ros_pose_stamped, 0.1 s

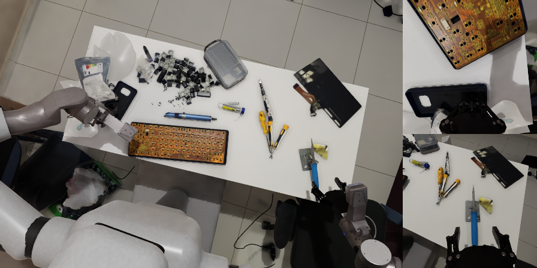R 255 -493 111, 62 27 -74, 39 -92 0, 69. L 309 272 15, 0 0 -100, -94 35 0, 4. Camera 238 -92 1024, 9 3 -100, 23 -97 -1
right_pose: {position: {x: 0.2547, y: -0.4929, z: 0.1112}, orientation: {x: -0.913, y: -0.186, z: -0.355, w: 0.074}}
right_gripper: {position: 0.0689}
left_pose: {position: {x: 0.3094, y: 0.2721, z: 0.0147}, orientation: {x: -0.570, y: 0.822, z: 0.002, w: 0.001}}
left_gripper: {position: 0.0044}

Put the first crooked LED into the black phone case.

right_pose: {position: {x: 0.2546, y: -0.4929, z: 0.1112}, orientation: {x: -0.913, y: -0.186, z: -0.355, w: 0.074}}
right_gripper: {position: 0.0698}
left_pose: {position: {x: 0.3096, y: 0.2722, z: 0.0147}, orientation: {x: -0.568, y: 0.823, z: 0.002, w: 0.001}}
left_gripper: {position: 0.0169}
